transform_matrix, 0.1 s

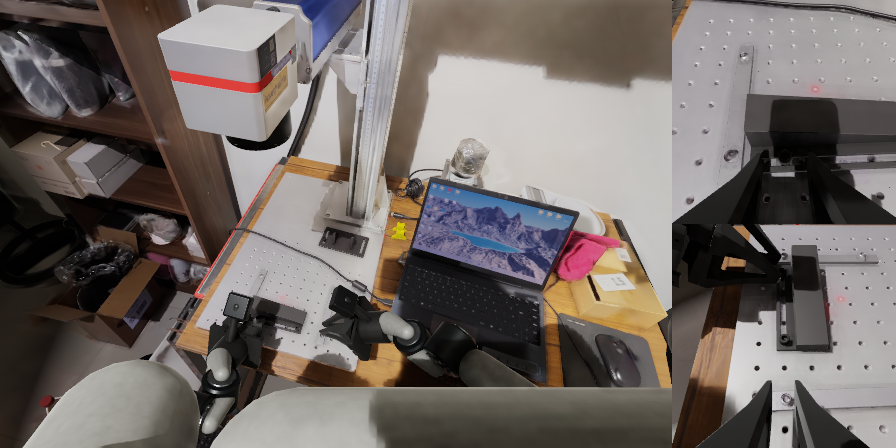R 372 65 63, 22 82 -52, 97 -25 1, 14. L 397 217 43, 84 -21 -51, -27 -96 -5, 28. Base. Camera 66 60 692, 69 -2 -73, 0 -100 2
right matrix: 0.123 0.967 0.223 0.372 0.509 -0.255 0.822 0.065 0.852 0.012 -0.523 0.063; gripper: 0.014
left matrix: 0.481 -0.266 0.835 0.397 -0.173 -0.963 -0.207 0.217 0.859 -0.045 -0.509 0.043; gripper: 0.028
base: 0.000 0.000 0.000

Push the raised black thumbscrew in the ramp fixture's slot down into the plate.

right matrix: 0.123 0.967 0.223 0.372 0.510 -0.255 0.822 0.065 0.851 0.013 -0.525 0.063
left matrix: 0.480 -0.265 0.836 0.398 -0.173 -0.963 -0.206 0.217 0.860 -0.046 -0.508 0.043; gripper: 0.021
